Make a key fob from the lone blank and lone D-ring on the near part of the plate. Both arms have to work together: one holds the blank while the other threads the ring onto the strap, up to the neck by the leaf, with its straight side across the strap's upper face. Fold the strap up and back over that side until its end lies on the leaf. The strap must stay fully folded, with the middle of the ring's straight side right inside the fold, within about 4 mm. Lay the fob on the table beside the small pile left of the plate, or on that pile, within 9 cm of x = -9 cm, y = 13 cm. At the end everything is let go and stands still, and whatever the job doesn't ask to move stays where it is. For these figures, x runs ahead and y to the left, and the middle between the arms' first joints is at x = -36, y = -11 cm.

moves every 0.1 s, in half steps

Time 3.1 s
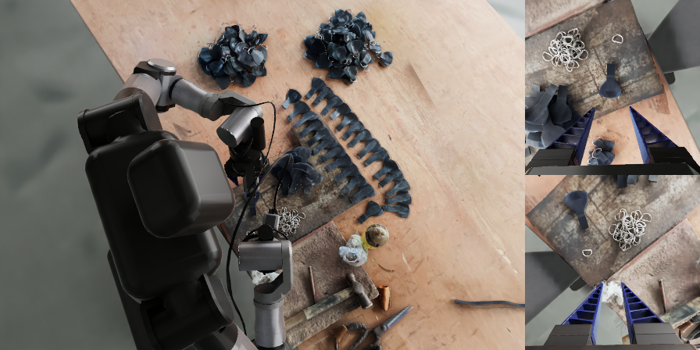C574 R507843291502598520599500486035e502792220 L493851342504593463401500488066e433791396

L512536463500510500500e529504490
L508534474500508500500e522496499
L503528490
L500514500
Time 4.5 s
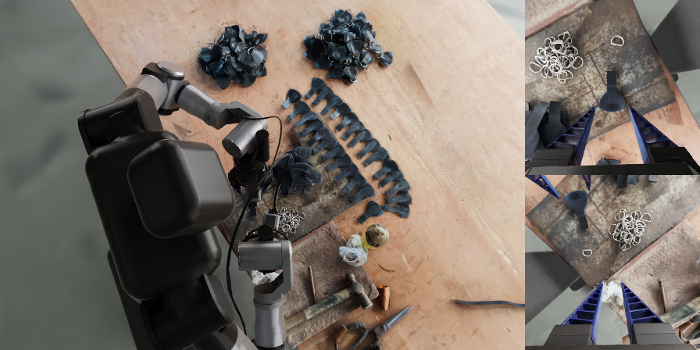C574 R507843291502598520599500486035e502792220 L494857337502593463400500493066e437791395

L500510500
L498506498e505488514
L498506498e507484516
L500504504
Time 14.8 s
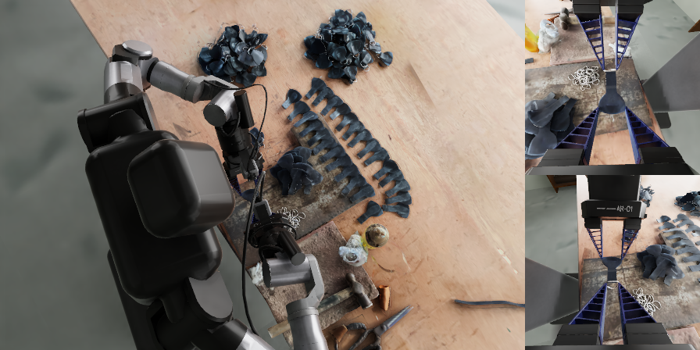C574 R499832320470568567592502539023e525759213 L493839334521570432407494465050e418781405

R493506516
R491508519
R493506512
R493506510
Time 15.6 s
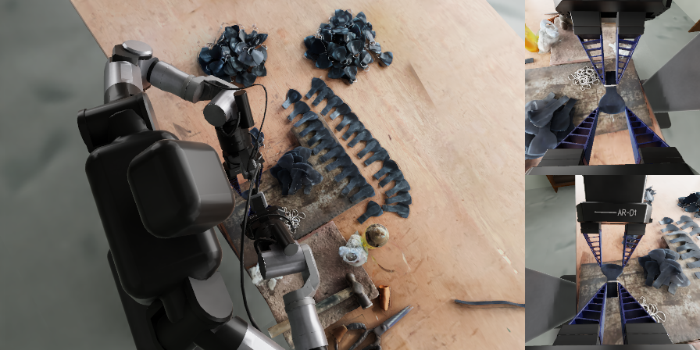C574 R496835325470568567592502539022e526765217 L493839334521570432407494465050e418781405

R493508512
R496506506
hold
hold
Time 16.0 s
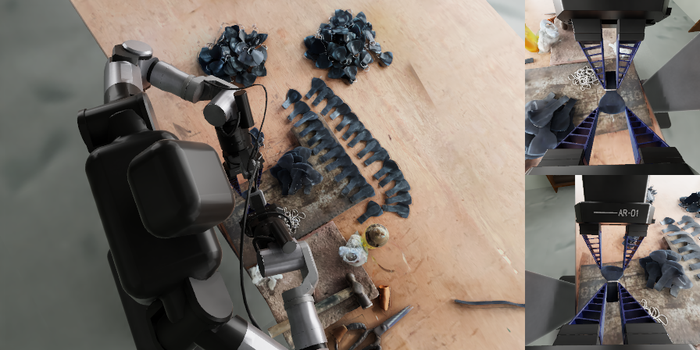C574 R495836327470568567592502539022e526766219 L493839334521570432407494465050e418781405

hold
hold
R500500500500500500514
R500500500500500500510
R500500500500500500507
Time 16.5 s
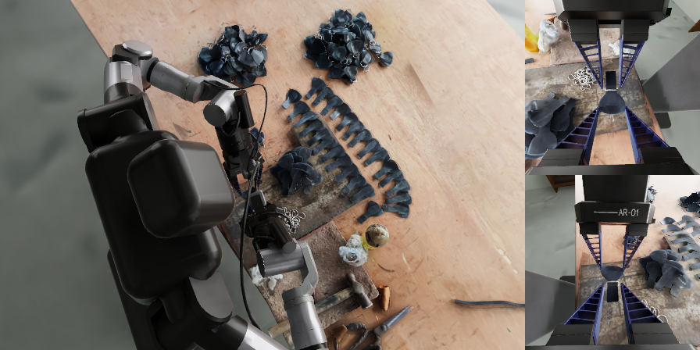C574 R495836327470568567592502539032e526766218 L493839334521570432407494465050e418781405

hold
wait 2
R505506488
R508512476
R510512469498500500494
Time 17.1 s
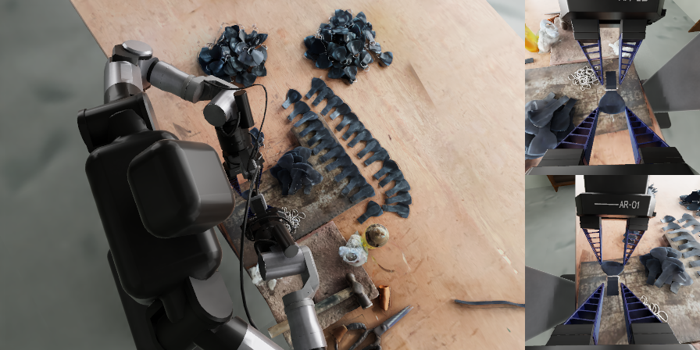C574 R496837324470568567592502540032e525765216 L493839334521570432407494465050e418781405

R510510469500500502494
R507502480500502502478
R507498488500502500481
R500482504500500498489
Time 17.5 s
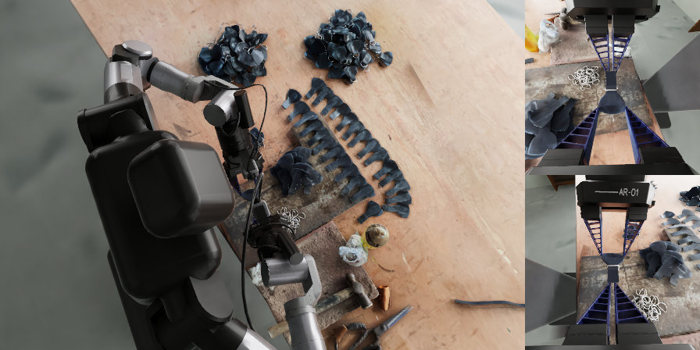C574 R498838320470568566592503539008e525762214 L493839334521570432407494465050e418781405

R497474514
R494468524
R494468526
R490474529
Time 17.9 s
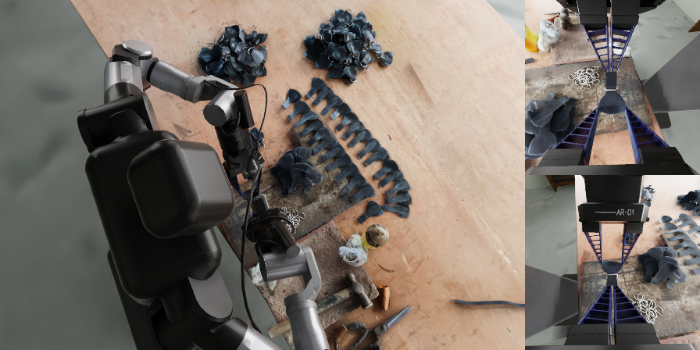C574 R497833323470569566592503539006e526762216 L493839334521570432407494465050e418781405

R490484531
R488494529
R490502525
R493504516
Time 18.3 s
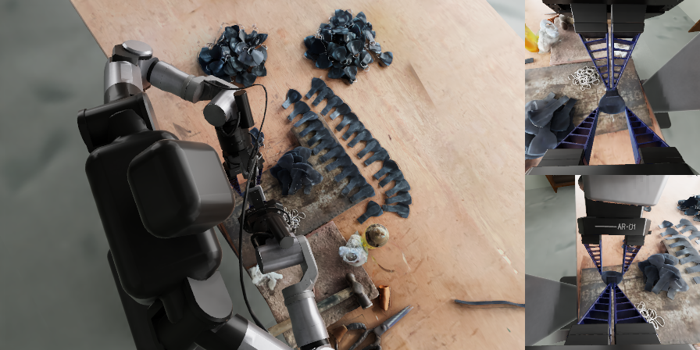C574 R495832329470568567592502539006e527766221 L493839334521570432407494465050e418781405

R495508510
R496512506
R496514506
R498508504
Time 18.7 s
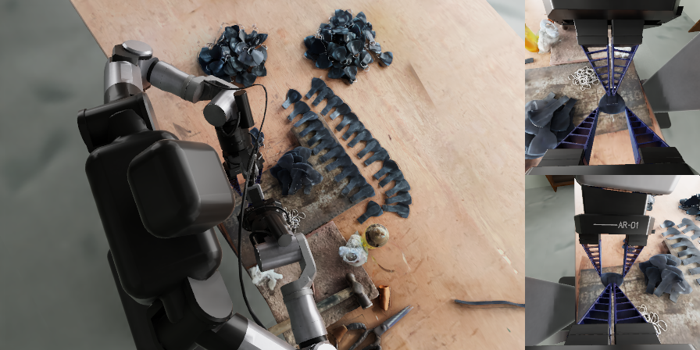C574 R494834330470569566592502539006e527768222 L493839334521570432407494465050e418781405

R498508502
R498512500
R498510498
R498504498
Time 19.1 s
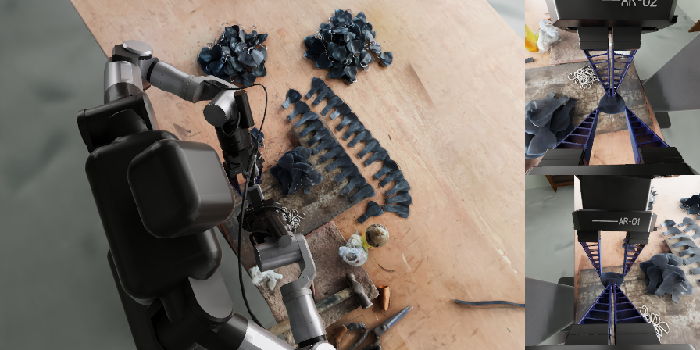C574 R494835331470568567592502539006e526769222 L493840334521570432407494465050e418781405

hold
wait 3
R505488492
R509472485498502500500
R531460454494506496500 L494502524502494500490
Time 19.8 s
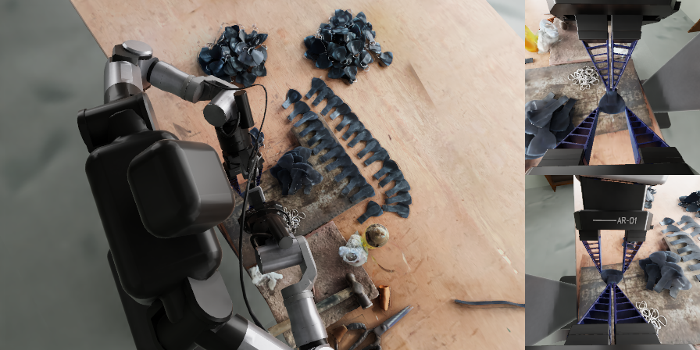C574 R496833327471570566593503538006e526765219 L493839334521570432407494464050e417780405

R543454431494508494500 L487502545506488502490
R548464415494510494500 L471506582510480505490
R546472411494510494500 L461508606514474505490
R535484430496508496500 L454516617516472507490
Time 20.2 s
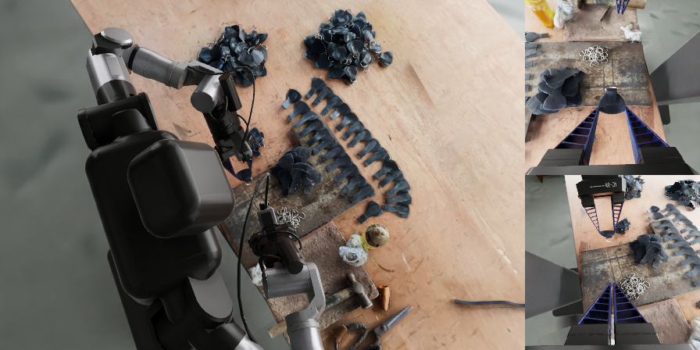C574 R505827310479574564595501531006e523750205 L487841352529576441414495450050e406770408

R523490455498504498500 L454518613514472507490
R509494483 L452528613516472507490
R504496496 L450538615515470509490
R500496504 L449554605515470509490
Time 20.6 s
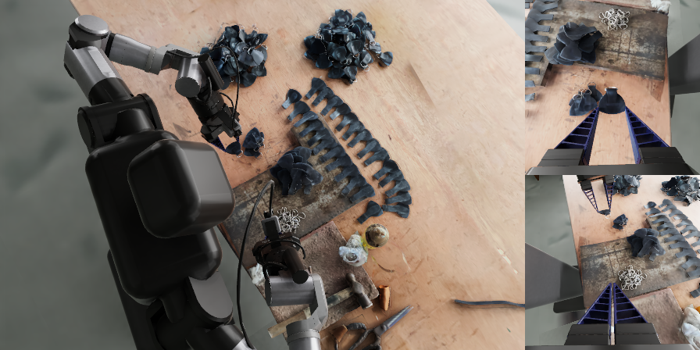C574 R507827305480575563595500530006e521745202 L478847374536582456426497433050e395759408

R500496504 L450568597516470507490
R500496504 L460562561512478507490
R500496504 L472552534508484505490
R500496502 L487534511502492502490
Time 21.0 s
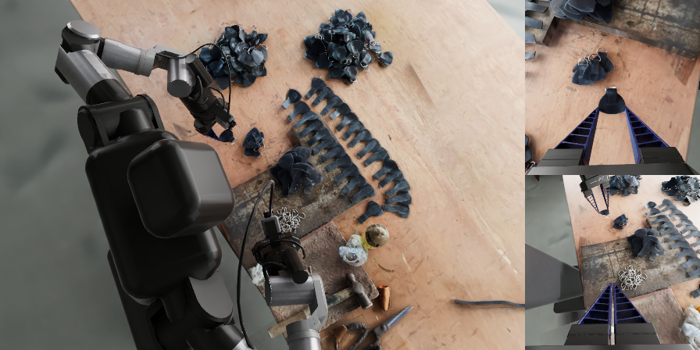C574 R507826305480575563595501530006e521745202 L472857386539587468436501423050e391760405

R502498502 L488526503e508500505
L496512502e509494509
L496506502
hold
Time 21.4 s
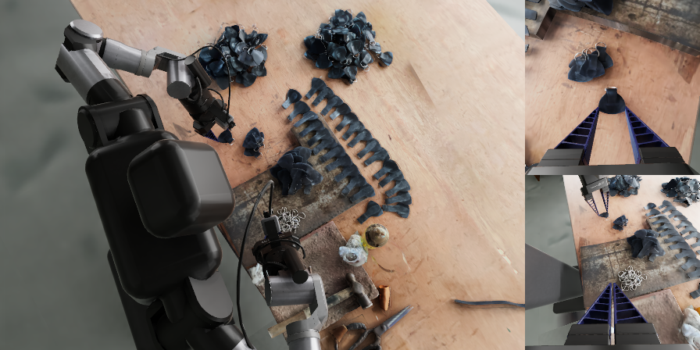C574 R507826306480574564595500530006e521745202 L471860386539587468436500423050e391760405

hold
L496502502
L496502502
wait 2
L498506500
L498510500
L502506500500500500514
L504502500500500498514
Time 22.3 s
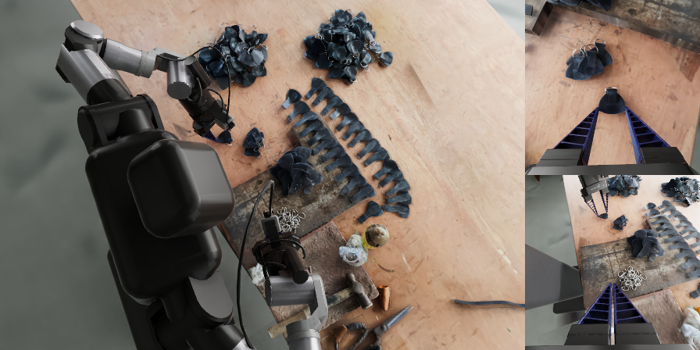C574 R507826306480574564595500530006e521745202 L471861386538587468436500423056e391760405

L502500500500500498510
hold
hold
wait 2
L502484500502500502500
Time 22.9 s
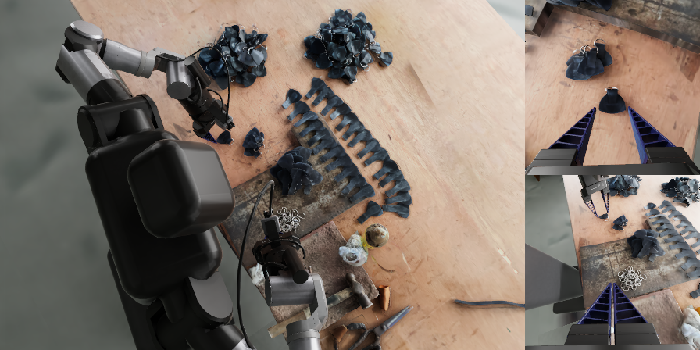C574 R507826306480574564595500530006e521745202 L471861386538587468437500423062e392759406

L500468500506500506500
L496440504509502511500e514440527
L489420507513504515500e518418531
L489434509511504511500
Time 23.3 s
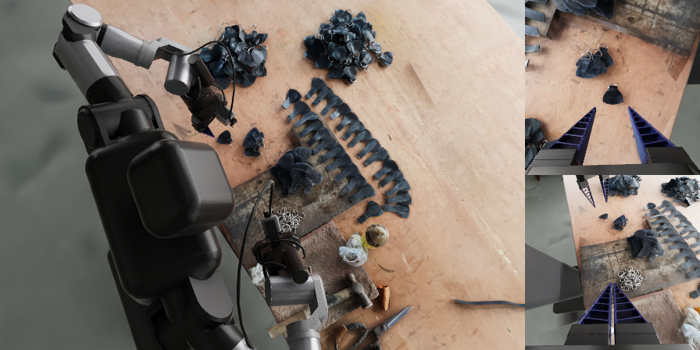C574 R507826306480574564595500530006e521745202 L470849388531591474437500422062e394749410

L490456505508504507500
L490482501
L498494500
hold
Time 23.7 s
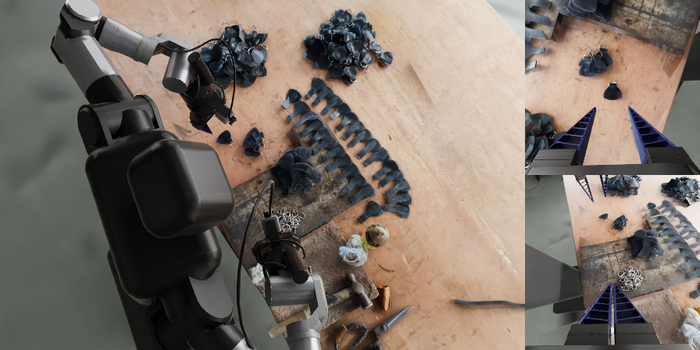C574 R507826306480574564595500530006e521745202 L469845388529593476436500423062e394744411

hold
hold
hold
hold
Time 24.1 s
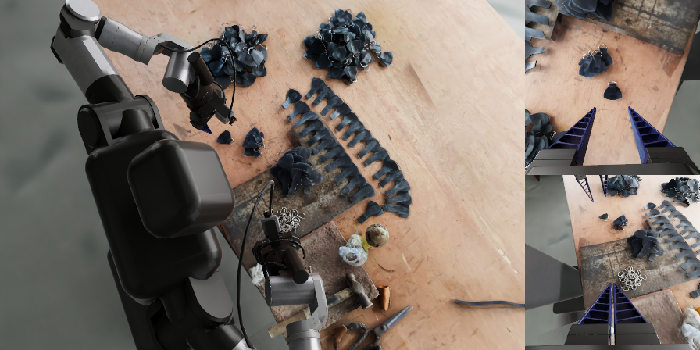C574 R507826306480574564595500530006e521745202 L469845388529593476436500423062e394744411

hold
hold
hold
hold
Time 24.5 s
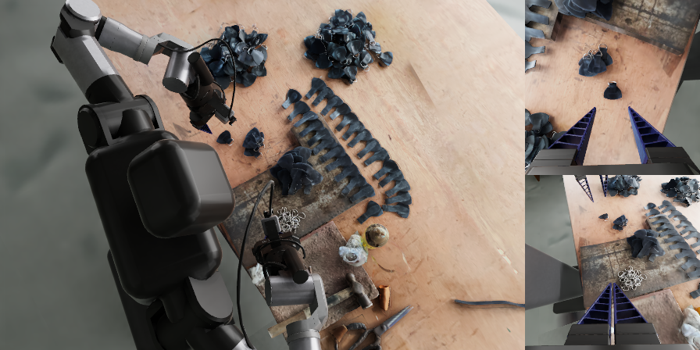C574 R507826306480574564595500530006e521745202 L468845388529593476436500423062e394744411

hold
hold
hold
hold
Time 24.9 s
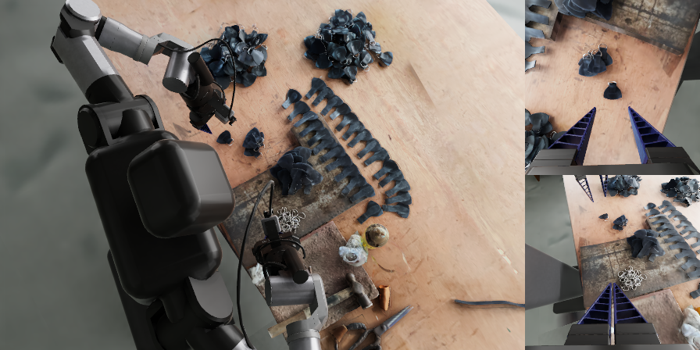C574 R507826306480574564595500530006e521745202 L468845388529593476436500423062e394744411

done
